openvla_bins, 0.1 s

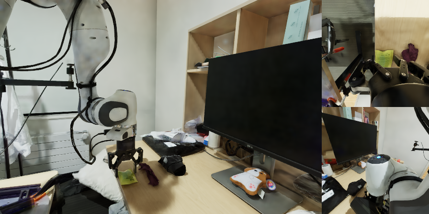R -146 278 654, -3 99 13, 89 -3 45, 73. Camera 387, 2 -99 -15

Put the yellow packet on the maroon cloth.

128 128 128 128 128 128 220
